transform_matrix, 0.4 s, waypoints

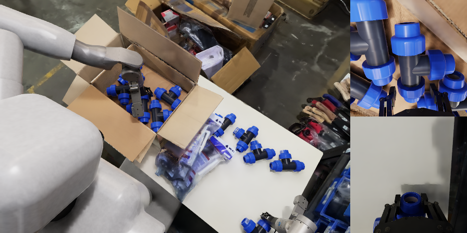R 220 -566 53, 1 0 -100, -24 -97 0, 38. L 386 158 201, 2 1 -100, -60 80 0, 63. Camera 108 -176 1058, 30 18 -94, 50 -86 0
right matrix: 0.971 -0.238 0.006 0.220 -0.238 -0.971 0.003 -0.566 0.005 -0.004 -1.000 0.053; gripper: 0.038
left matrix: -0.798 -0.602 0.019 0.386 -0.602 0.798 0.014 0.158 -0.024 0.000 -1.000 0.201; gripper: 0.063

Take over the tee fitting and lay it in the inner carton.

right matrix: 0.971 -0.238 0.006 0.220 -0.238 -0.971 0.000 -0.567 0.005 -0.001 -1.000 0.102; gripper: 0.000
left matrix: -0.798 -0.603 0.019 0.386 -0.603 0.798 0.016 0.157 -0.024 0.001 -1.000 0.247; gripper: 0.072
